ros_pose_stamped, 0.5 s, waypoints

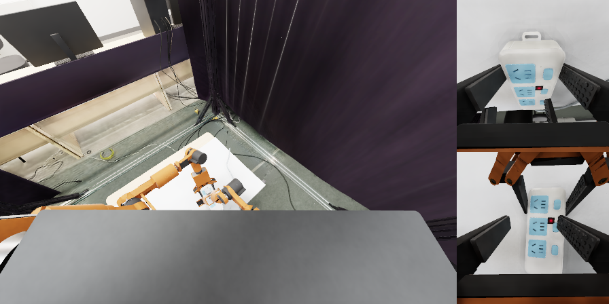R 314 124 49, 27 31 -91, 58 -81 -11, 72. L 350 123 9, -29 -18 -94, 52 -85 0, 73. Base. Camera 59 1 935, 53 0 -85, 0 -100 0
right_pose: {position: {x: 0.3145, y: 0.1245, z: 0.0494}, orientation: {x: -0.934, y: -0.287, z: -0.182, w: 0.113}}
right_gripper: {position: 0.0722}
left_pose: {position: {x: 0.3505, y: 0.1232, z: 0.0091}, orientation: {x: 0.948, y: 0.266, z: -0.167, w: 0.046}}
left_gripper: {position: 0.0726}
base: {forward: 0.0000, left: 0.0000, turn_left: 0.000}

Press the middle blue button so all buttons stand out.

right_pose: {position: {x: 0.3167, y: 0.1225, z: 0.0445}, orientation: {x: -0.939, y: -0.272, z: -0.181, w: 0.109}}
left_pose: {position: {x: 0.3514, y: 0.1228, z: 0.0093}, orientation: {x: 0.948, y: 0.266, z: -0.167, w: 0.046}}
left_gripper: {position: 0.0570}
base: {forward: 0.0000, left: 0.0003, turn_left: -0.001}
